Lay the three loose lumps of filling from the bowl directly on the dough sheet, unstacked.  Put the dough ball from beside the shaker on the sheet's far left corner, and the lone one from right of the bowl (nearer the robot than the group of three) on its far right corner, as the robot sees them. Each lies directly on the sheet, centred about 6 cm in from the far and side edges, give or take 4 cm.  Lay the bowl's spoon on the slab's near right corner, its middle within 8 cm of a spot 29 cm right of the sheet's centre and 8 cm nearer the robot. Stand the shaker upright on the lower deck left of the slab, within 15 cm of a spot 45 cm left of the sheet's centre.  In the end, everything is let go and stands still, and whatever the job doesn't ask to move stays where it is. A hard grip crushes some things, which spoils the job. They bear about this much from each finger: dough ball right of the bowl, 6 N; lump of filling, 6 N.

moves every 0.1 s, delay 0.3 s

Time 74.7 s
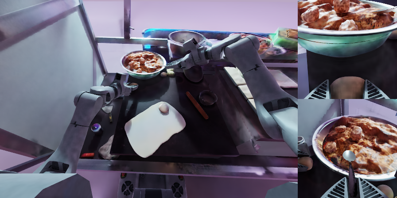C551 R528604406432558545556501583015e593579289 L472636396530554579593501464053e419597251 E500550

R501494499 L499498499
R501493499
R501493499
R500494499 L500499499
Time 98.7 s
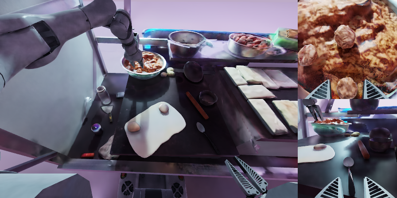C551 R588632276468522592595501532035e574553162 L482614418510589544597500477051e426518317 E500550

L501513504
L501514502
L501512501
L501509501
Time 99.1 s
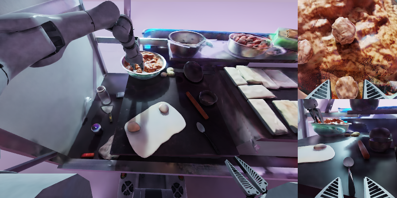C551 R588632276468522592595501532035e574553162 L482619418510590542597501476051e429518319 E500550

L500506501500500500491
L500504500500499500491
L500502500500499500495
hold
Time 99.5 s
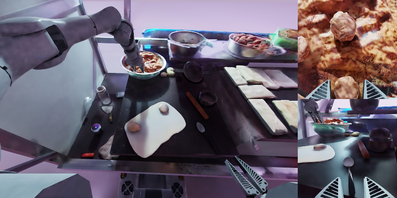C551 R588632276468522592595501532035e574553162 L482623418510590542597500476047e430520319 E500550

L501501500500500500494
L501501500500500500494
L501501500500500500495
hold
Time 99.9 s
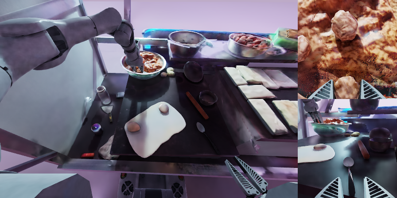C551 R588632276468522592595501532035e574553162 L482623418509590542597501477040e430520319 E500550

L501498500
L501496500500500500506
L501494500
L501492500
L500488500
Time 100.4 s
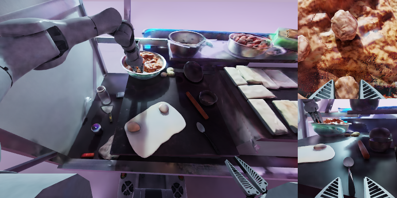C551 R588632276468522592595501532035e574553162 L482623418509590542597501477039e430520319 E500550

L500485499
L499482499
L499482499
L498482499
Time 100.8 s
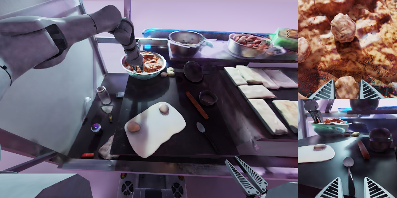C551 R588632276468522592595501532035e574553162 L482620418509590542597501477039e430519319 E500550

L498486499
L498486497
L498485495
L498484495
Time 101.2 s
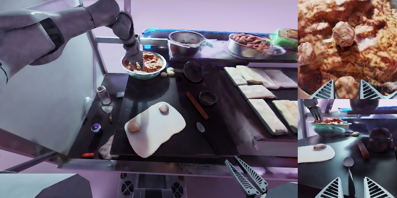C551 R588632276468522592595501532035e574553162 L482615418509590542597501477039e429516318 E500550

L497484495
L497483494e495484496
L497483495e496481496
L497479499
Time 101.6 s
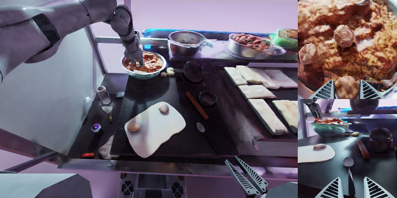C551 R588632276468522592595501532035e574553162 L482610416509590542597501477039e427514317 E500550

L498485500
L497495500
L498498501
L498499501
